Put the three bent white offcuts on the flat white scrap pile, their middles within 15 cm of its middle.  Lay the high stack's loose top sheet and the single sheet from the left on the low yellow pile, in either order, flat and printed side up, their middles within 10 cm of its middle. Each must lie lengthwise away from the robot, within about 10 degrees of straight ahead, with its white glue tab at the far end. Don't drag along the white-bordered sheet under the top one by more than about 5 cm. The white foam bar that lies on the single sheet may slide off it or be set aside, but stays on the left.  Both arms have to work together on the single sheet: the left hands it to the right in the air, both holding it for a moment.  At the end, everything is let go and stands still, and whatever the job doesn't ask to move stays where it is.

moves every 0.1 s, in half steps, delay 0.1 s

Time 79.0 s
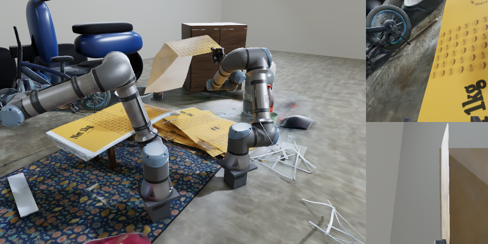C525 R553570721445449566470586542003 L354619563486547587574563478050

R674698576486520486497
R649694525484514485497
R630680482482508484497
R626660421480504481497
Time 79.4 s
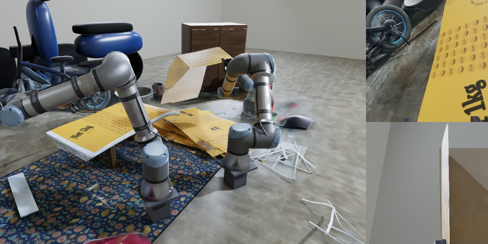C525 R574592730449456574479590539003 L354619563486547587574563478050

R630644373476502480497
R632636341472502478497
R633630322470502477497
R623632321464500473497
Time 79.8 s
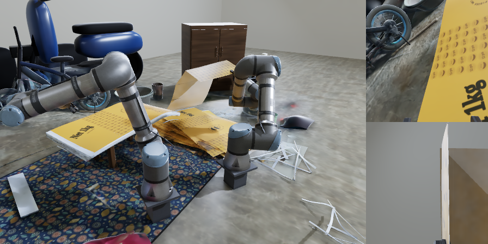C525 R590611718446468578487595529003 L354619563486547587574563478050

R612640325458500470497
R600650335449500467497
R588658343443500465497
R576666356444500467497
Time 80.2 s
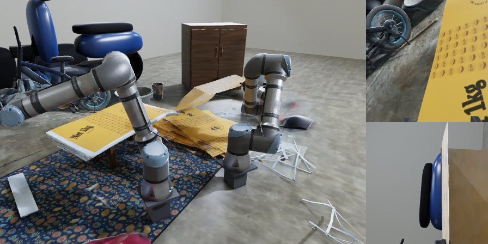C525 R604629698444490582500599512003 L354619563486547587574563478050

R566672367446500468497
R556682380449500471497
R548690390452500475497
R536688404458502477497
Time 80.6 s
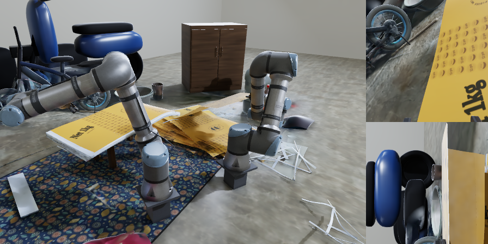C525 R613650682445517582513598489003 L354619563486547587574563478050

R528684414461502478497
R513670423469502481497
R499660431474502485497
R482644432479502487497
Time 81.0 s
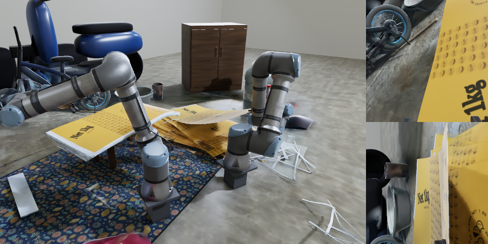C525 R616671672449535578522594473003 L354619563486547587574563478050

R467630431483502489497
R448614430488502493497
R433602430490500494497
R444572446493500495497
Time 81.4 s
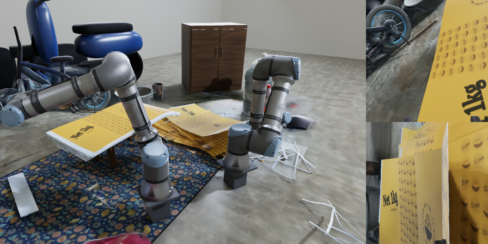C525 R612690662451544576526590465003 L354619563486547587574563478050

R461546463
R476524480
R488512491
R493506495
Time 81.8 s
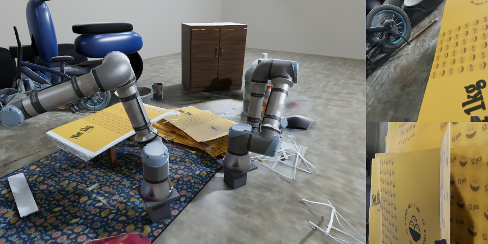C525 R607695658452546575528589464003 L354619563486547587574563478050

R496502499
hold
hold
hold
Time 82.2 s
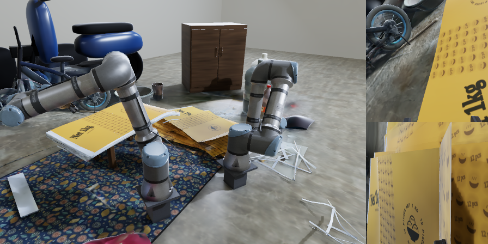C525 R607695658452546575528589463003 L354619563486547587574563478050

hold
R504508491500500500517
R505518483500500500517
R508540469500500500526
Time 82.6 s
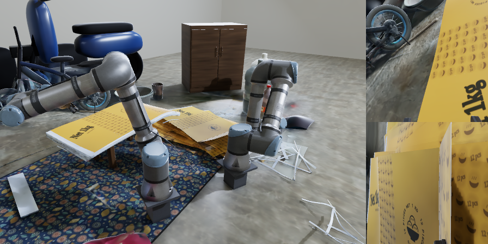C525 R607696657452546575528589463003 L354619563486547587574563478050

R514558458500500500526
R518574449498498499522
R522582444498498499514
R533574433496498499508
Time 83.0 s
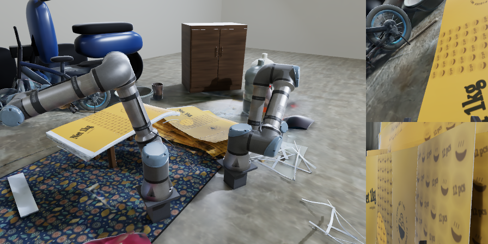C525 R608702653452546574528589463027 L354619563486547587574563478050

R542562426497498497506
R549542420495500496500
R554524414493500495500
R547480424488500493513
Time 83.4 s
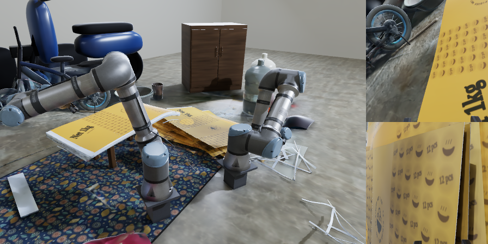C525 R613710645452548573529588462034 L354619563486547587574563478050

R540440436485500490513
R530400452480500486527
R522374461476500484527
R517356468474500483531
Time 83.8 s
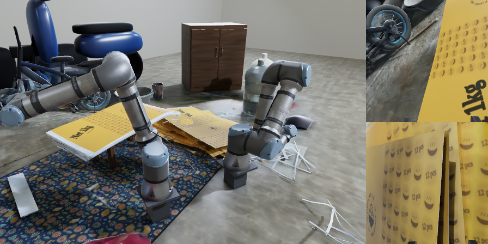C525 R618704637454554570532584456045 L354619563486547587574563478050

R514346471472500483527
R507380477480500486517
R502416484485500490513
R502450490492500493500
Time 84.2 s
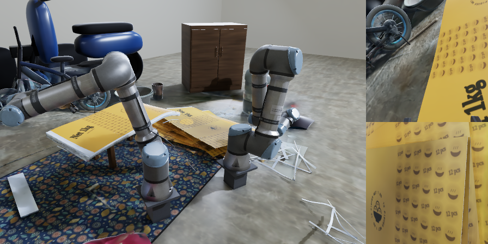C525 R620687634458565563538576447075 L354619563486547587574563478050

R500474494
R501488498
R500494500
hold
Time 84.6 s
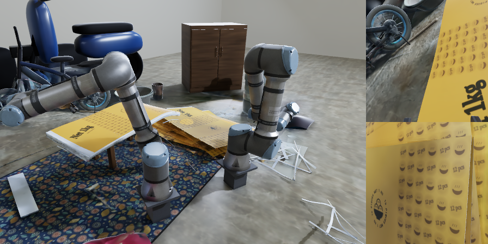C525 R620684633459567562539574446074 L354619563486547587574563478050

hold
hold
hold
hold
hold
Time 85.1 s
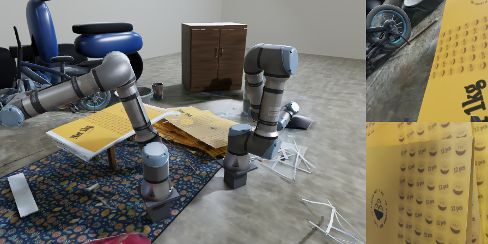C525 R620683633459567562540574446074 L354619563486547587574563478050

hold
hold
hold
hold
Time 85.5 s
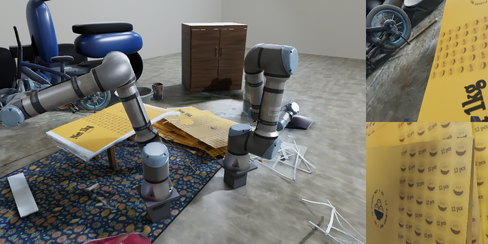C525 R620683633459567562540574446074 L354619563486547587574563478050

hold
hold
hold
hold
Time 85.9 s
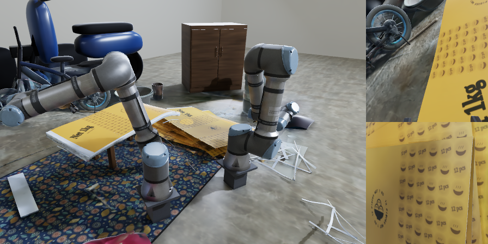C525 R620683633459567562540574446074 L354619563486547587574563478050

hold
hold
hold
hold
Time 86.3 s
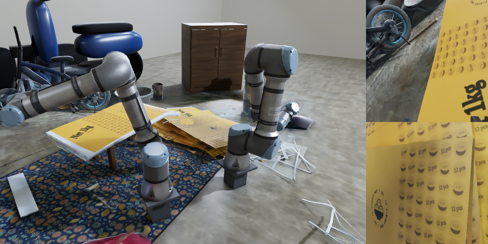C525 R620683633459567562540574446074 L354619563486547587574563478050

done
